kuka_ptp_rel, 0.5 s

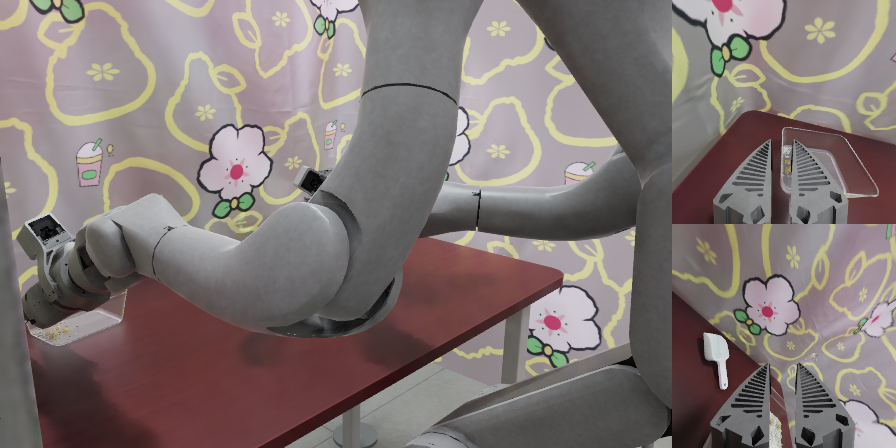R joints -72 12 -36 -104 -61 -49 -36, 514 -147 171, 89 -46 -7, -19 -50 84, 45. L joints 66 26 -8 -107 -44 31 10, 598 373 49, 87 2 -50, 13 -97 20, 35. Camera -353 692 438, 67 -69 -27, -72 -70 0

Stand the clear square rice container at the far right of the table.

R: PTP_REL {A1 -10.19, A2 -12.90, A3 9.31, A4 -13.12, A5 20.12, A6 23.48, A7 -0.69}
R: GRIP(44.1)
L: PTP_REL {A1 6.25, A2 -0.07, A3 -3.67, A4 -7.58, A5 -1.92, A6 1.57, A7 1.07}
L: GRIP(44.9)
